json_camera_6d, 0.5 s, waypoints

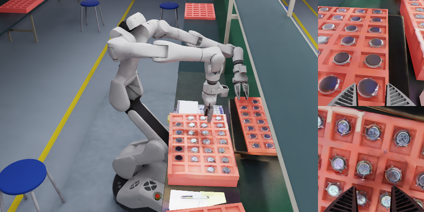R 277 64 1835, -1 80 61, 18 60 -78, 50. L 563 -54 2160, 3 95 -32, -100 2 -4, 43. Base. Head 0 55. Camera 1309, 0 -83 -56
{"right": {"position": [0.277, 0.064, 1.835], "rotation": [0.984, -0.096, 0.149, 0.176, 0.598, -0.782], "gripper": 0.050}, "left": {"position": [0.563, -0.054, 2.160], "rotation": [0.035, -0.317, -0.948, -0.999, 0.019, -0.044], "gripper": 0.043}, "base": [0.000, 0.000, 0.000], "head": [0.000, 0.964]}

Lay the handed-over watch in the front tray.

{"right": {"position": [0.277, 0.064, 1.835], "rotation": [0.984, -0.096, 0.149, 0.177, 0.597, -0.782], "gripper": 0.050}, "left": {"position": [0.573, -0.035, 2.154], "rotation": [0.053, -0.321, -0.945, -0.995, 0.063, -0.077], "gripper": 0.042}, "base": [0.000, 0.000, 0.000], "head": [0.000, 0.962]}
